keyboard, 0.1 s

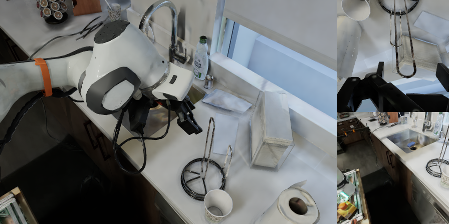R 73 566 460, 52 85 8, -17 1 99, 77. Camera 932, 0 76 65, 100 0 0

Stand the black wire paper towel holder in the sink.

> d5 f6 w1 x7
